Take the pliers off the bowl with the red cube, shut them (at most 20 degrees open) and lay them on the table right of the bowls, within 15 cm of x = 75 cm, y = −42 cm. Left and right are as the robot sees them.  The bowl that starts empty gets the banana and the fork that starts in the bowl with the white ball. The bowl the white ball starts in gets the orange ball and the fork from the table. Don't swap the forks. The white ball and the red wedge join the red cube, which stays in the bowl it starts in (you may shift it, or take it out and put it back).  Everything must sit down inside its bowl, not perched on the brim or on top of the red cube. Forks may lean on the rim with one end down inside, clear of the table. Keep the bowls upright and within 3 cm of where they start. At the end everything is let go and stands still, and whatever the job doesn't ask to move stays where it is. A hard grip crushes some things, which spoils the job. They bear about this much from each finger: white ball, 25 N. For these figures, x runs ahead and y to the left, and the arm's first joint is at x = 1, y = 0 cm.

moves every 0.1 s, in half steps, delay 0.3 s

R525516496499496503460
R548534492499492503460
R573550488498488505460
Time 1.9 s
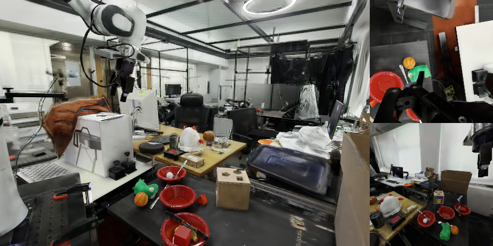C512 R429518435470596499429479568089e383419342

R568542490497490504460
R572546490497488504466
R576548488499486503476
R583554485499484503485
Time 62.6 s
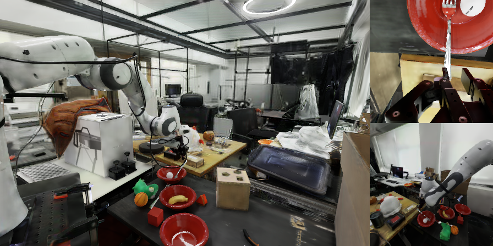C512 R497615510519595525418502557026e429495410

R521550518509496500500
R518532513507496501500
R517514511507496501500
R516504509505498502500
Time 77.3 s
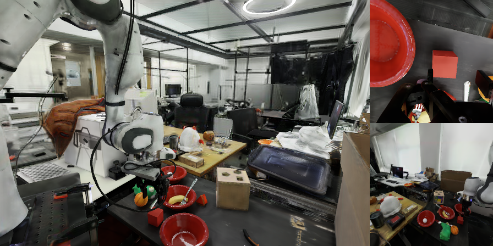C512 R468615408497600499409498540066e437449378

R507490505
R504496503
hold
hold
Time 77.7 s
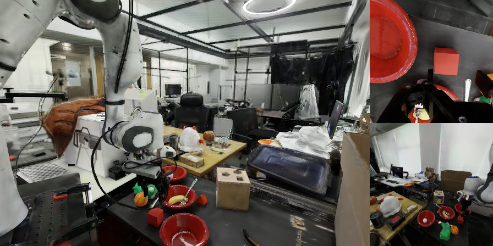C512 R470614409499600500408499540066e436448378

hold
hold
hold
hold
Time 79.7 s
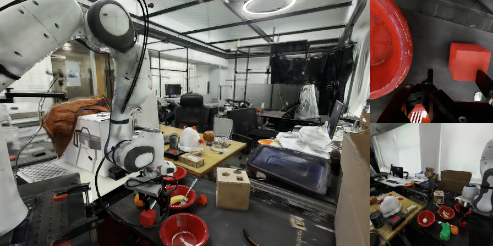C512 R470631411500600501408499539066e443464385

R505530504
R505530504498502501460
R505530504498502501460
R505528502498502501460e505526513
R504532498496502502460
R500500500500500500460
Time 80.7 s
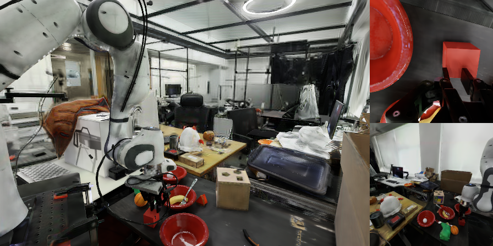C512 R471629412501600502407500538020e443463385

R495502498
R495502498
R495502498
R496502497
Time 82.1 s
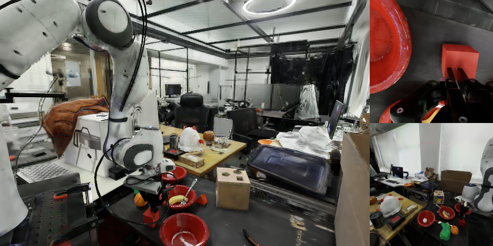C512 R469629411500600501407500537016e442461385

R489454497498502501531
R492472498498502501523
R492484498499502503514
R495486498499502503505
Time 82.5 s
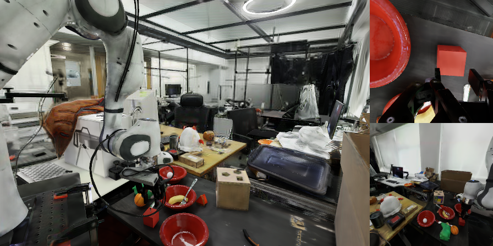C512 R467620410500600500407500538051e438454383

R498486501
R499488503
R499490503
R497496504
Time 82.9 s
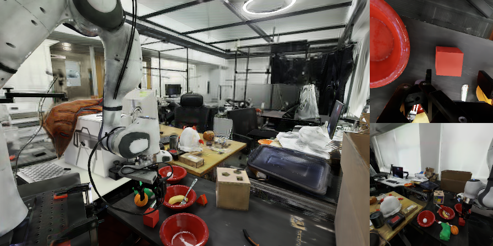C512 R466619409499600499407500538069e437452382

hold
hold
hold
R502504499
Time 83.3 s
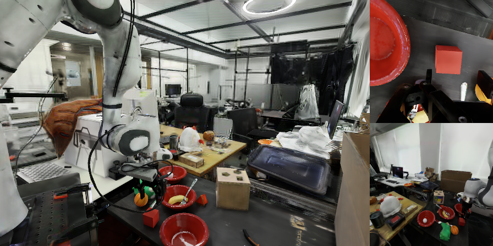C512 R466617410499600499408500538069e436451382

R502504499
hold
hold
hold
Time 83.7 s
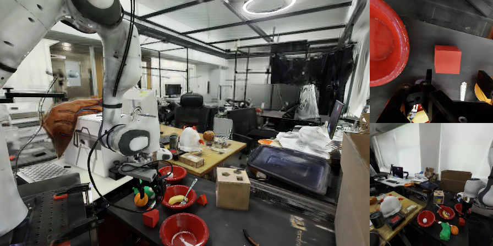C512 R466617410499600500408499539069e436451381

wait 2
R508532502
R515562506
R517564507499496498500
R519578510
R519584510
R515582506503498494500
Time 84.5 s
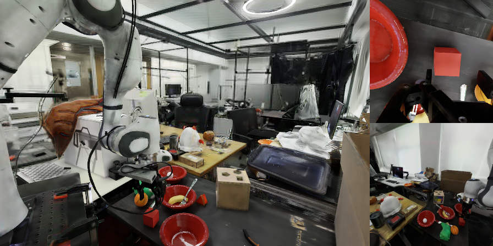C512 R465621409497600499408498539069e438454382

R510578501503498494500
R511558499503498494500
R514538501502496495500
R519520506502496495500
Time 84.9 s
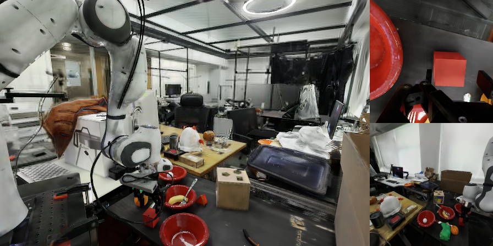C512 R465629409496600499408497539069e441461385

R520510507501496493500
R519506506501496493500
R515506503501496493500
R513508502502498495460
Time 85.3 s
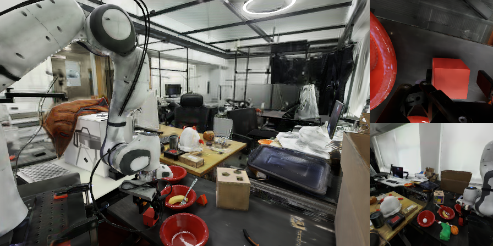C512 R464634409496600499408497539069e444466387

R508508502501498497460
R503506501501500497460
R503504501500500500460
R500502500500500500460
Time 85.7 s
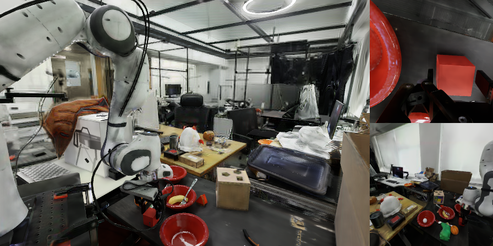C512 R466634409498600500407499538061e443466388

R499502498500500500460
R499502498500500500460
hold
hold
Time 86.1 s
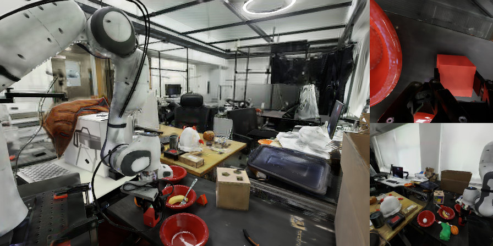C512 R467635410499600500407499537049e443467388

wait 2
R492478493
R483452486
R489422483
R497392481500504500490
R524362478500508500490
R545342469499514503490
R548362458497514504490
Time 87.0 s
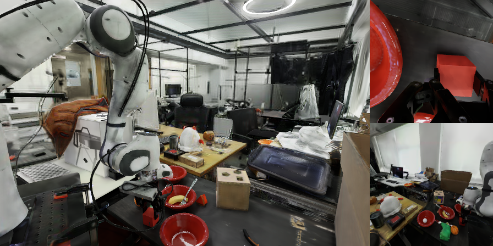C512 R466633409500600500407500538049e442465387

R538390457498512505490
R519422460498508505490
R503448469498506508490
R497462477498504508490
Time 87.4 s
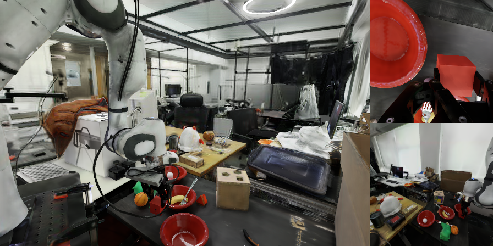C512 R475618407502600501410502543049e439453380

R496464484499504507490
R499464485498504505490
R501462486498504505490
R503460485498502505490
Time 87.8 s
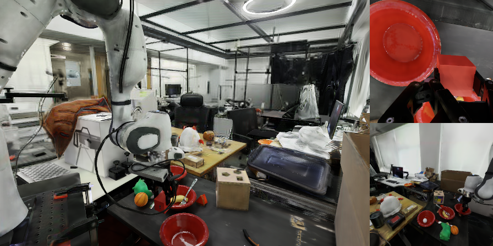C512 R479613403502600500411501546049e439448374

R502462487
R500464491
R496468493
R493470495
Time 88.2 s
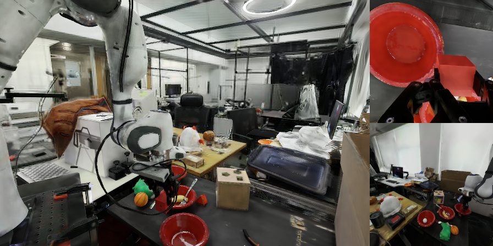C512 R481612401501600500412501547049e439448373

R491472496
R491472496
R493474495
R494478494
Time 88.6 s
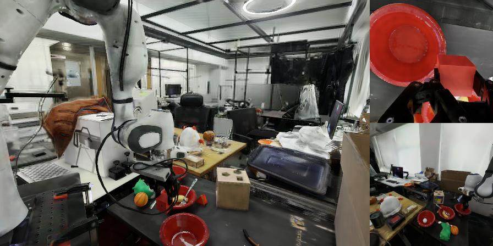C512 R481611401501600500412501547049e439447372

R494488494
R491496496
R492502498
R496506500
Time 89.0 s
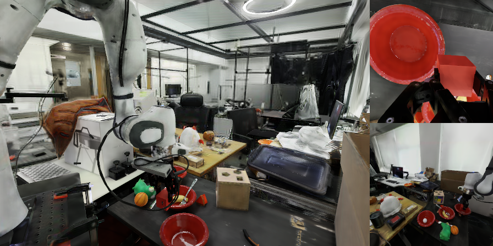C512 R482608401499600500412500547049e438445370

R501504502
R504504503
R504504503
R504504503
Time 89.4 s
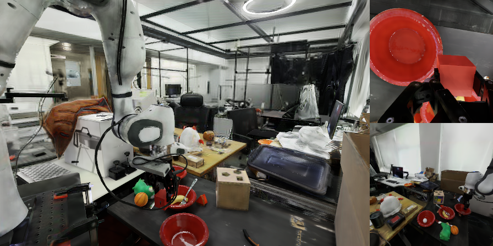C512 R480607400499600499412499547049e437444369

R504504503
R504504503
R504504503
R504504503
R504504503
R531504490502506499490
R557504476502510499490
R580504463502512499490
R586522453500512500490
R580542450499512503490
R566554457497512504490
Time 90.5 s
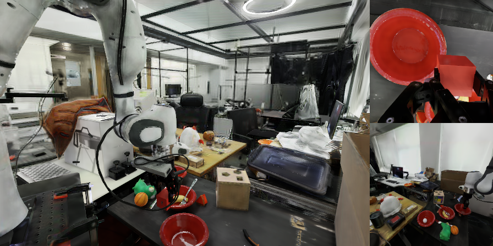C512 R484607399500600500413500550049e438444368

R557570462498512505490
R554582466498512505490
R552582470497510504490
R541584480497506504490
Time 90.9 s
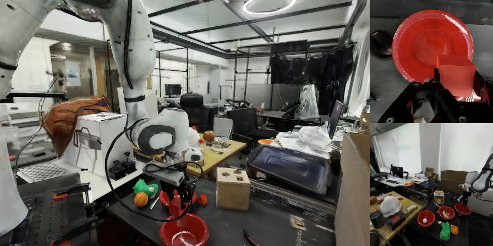C512 R495610391501600501417500556049e444448364

R530578488
R521570497
R515560499
R512550498
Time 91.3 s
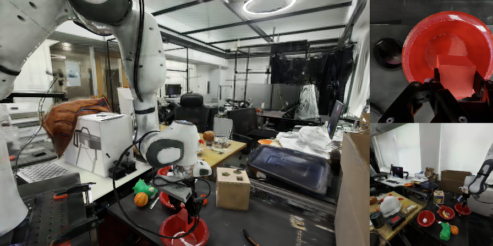C512 R501620387500600500420499560049e450457364

R510542497
R509534495
R509530495
R509530495
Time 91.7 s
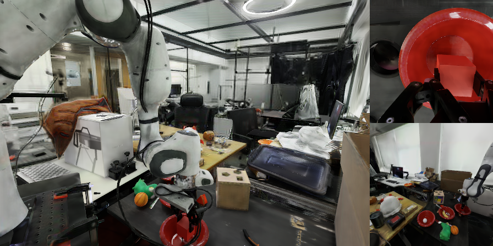C512 R502627387498600500420499561049e454464365

R508530493
R506528494
R506522494
R507516496
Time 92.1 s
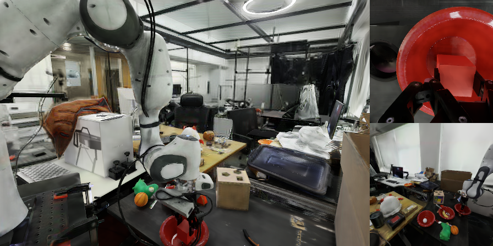C512 R502631387498600500421499561049e456467365

R507510496
R507508496
R506508494
R506508494
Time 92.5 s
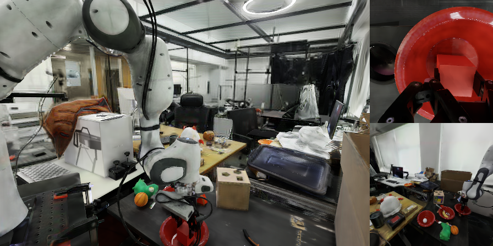C512 R502633387498600500421499561049e456469366

R504508495
R504506498
R502504499
hold
hold
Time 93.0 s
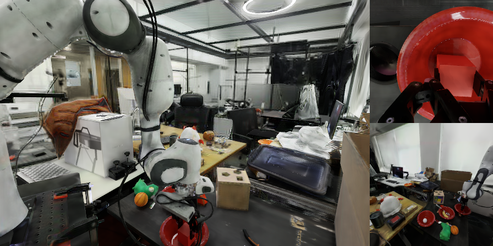C512 R503634386499600500420499560049e457469366

hold
hold
R498498501500500500515
R498498501500500500515
R498498501500500500515
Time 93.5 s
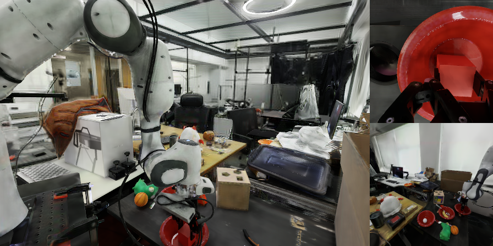C512 R503634386499600500420499560049e457470366

R498498501500500500509
hold
hold
hold
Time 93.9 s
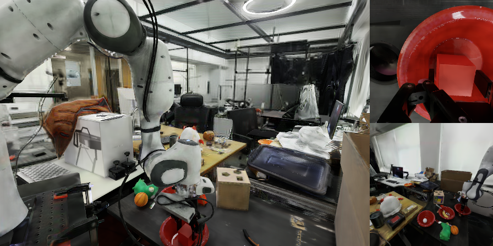C512 R503634386499600500420499560063e457470366

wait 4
R488472495
R480444493
R493416504498506501500
R507392517498510501500
R521402539497526504500
R523422556495540507500
R518450567493550508500
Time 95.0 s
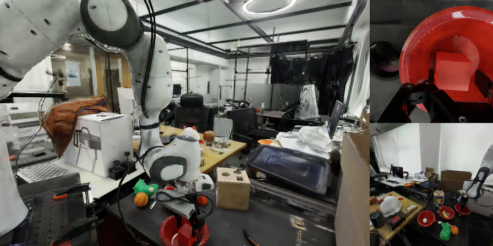C512 R504629387500600500420500560063e455466366

R520474574491554509500
R521488573491556509491
R527494570490558507491
R531500570490558507494
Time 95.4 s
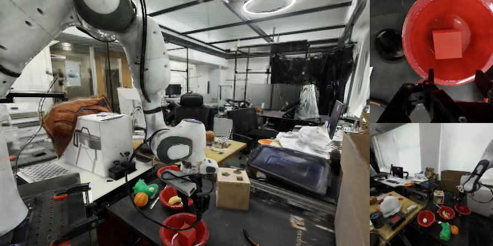C512 R508618395500600500432500573063e450459369

R535506568490558507500
R536508569491558509500
R536510569491558509500
R536510569490558507500
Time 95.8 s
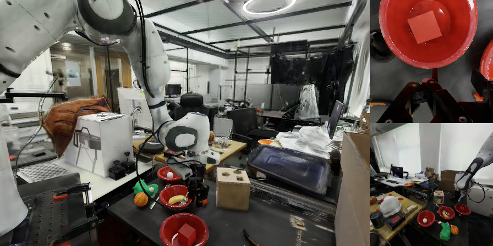C512 R511615406498600497454502589054e447460377

R537510571490558507500
R535510572490558507500
R535510572490558507500
R535510572491558509500
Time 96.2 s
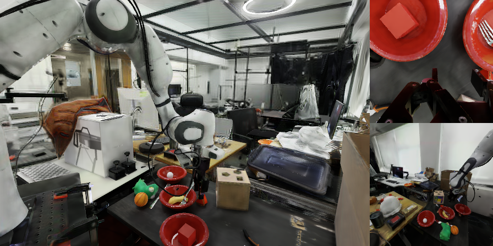C512 R516613417494600496480503598054e445465383

R534512570491558509500
R527514549492542507500
R526516543492538507500
R520516537492536507500
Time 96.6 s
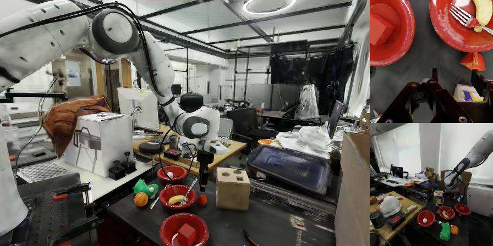C512 R520612428491599495507506600054e445471388

R519514535493534508500
R516512530495530507500
R512512526494526506500
R508514519494524506500
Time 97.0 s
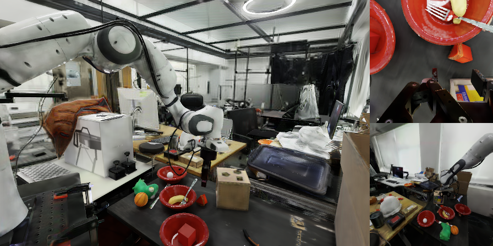C512 R524612435489599495525508596054e445478391

R504514516494524506500
R502514517495524507500
R501514515495522507500
R503514514495522507500
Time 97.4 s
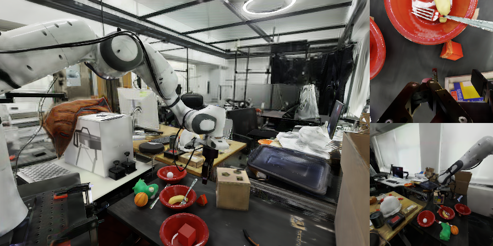C512 R526612440488599495536509593054e446482393

R502514508495518507500
R499514503496512505500
R498514496496508505500
R496512493496508505500
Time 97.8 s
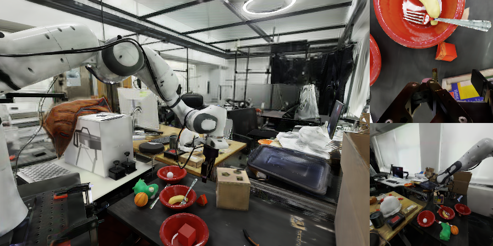C512 R527612443487599496544510589054e446485393

R496510493497506506500
R496510493497506506500
R497508495498504505500
R498508496
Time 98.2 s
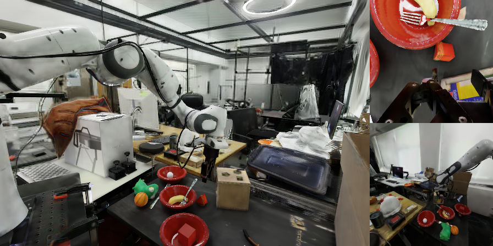C512 R527612444487599495546510588054e446487394

R499504498
hold
hold
hold
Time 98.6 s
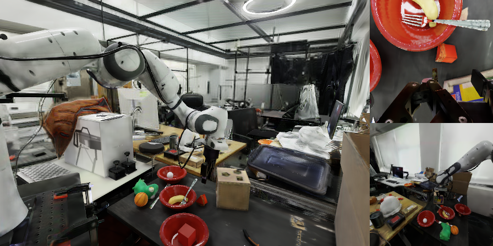C512 R526614443485599494547512587054e447489394

hold
hold
hold
R496498502
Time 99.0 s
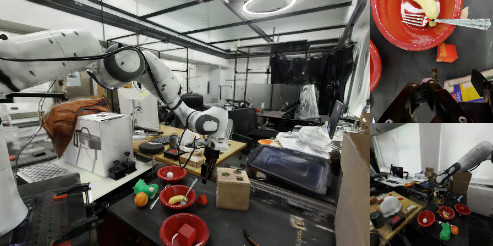C512 R527614443485599494548513587054e447489393

R496498502
hold
hold
hold
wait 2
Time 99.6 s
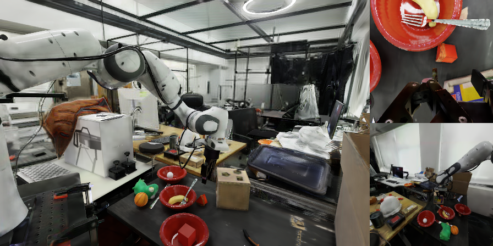C512 R527614443484599495547512587054e447489393

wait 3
R503508501500504500500
R508516502500506500500
R505532502499506498500
R504546503499506498500
R500558504
R501566506
R504570507
R507570508500504496500
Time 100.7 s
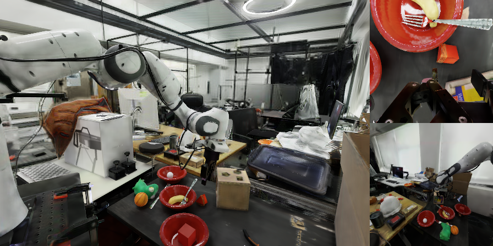C512 R526616442483598495548513587054e447491393

R509570509502504495500
R511570508502504495500
R511570508503504494500
R508570507503506494500
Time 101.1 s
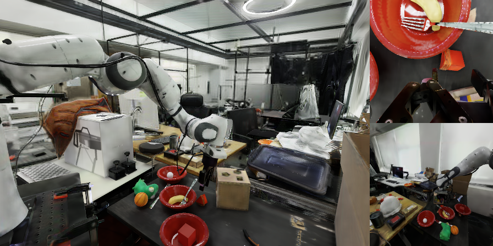C512 R523624441481598493548515586054e448496393

R505570504502504492500
R499568503501504493500
R503552505501504493500
R506538506502504495500
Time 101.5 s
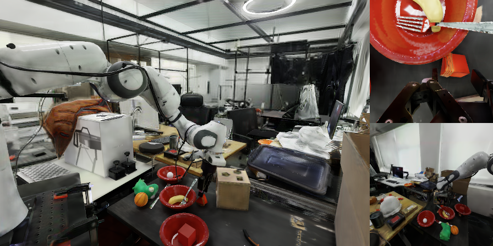C512 R523631441481598494548515586054e448501393

R512526509501504493500
R515518510501504493500
R514516508501504493500
R513518507502504495500
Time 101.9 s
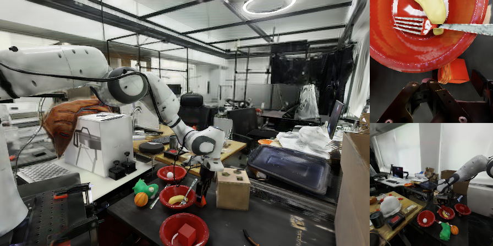C512 R521636440481598494548515586054e448504393

R510518506502502495460
R506514503500502496460
R505508502501500497460
R503502501499500498460
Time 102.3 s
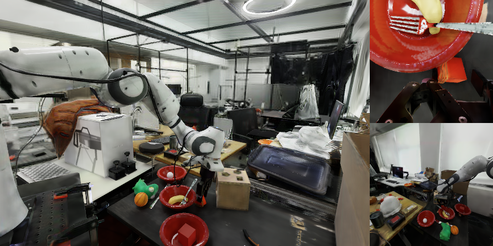C512 R522637441483598495550513586050e448505393

R502500499499500498460
R502500499499500498460
hold
hold
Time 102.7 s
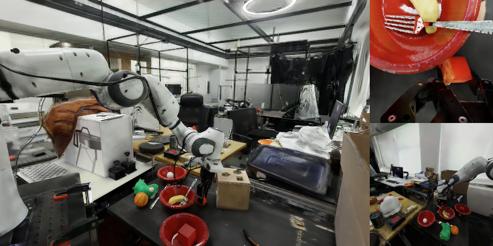C512 R523638442484599495550513585041e448507393

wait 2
R494472494
R491444491
R493414492
R492384493
R492366493
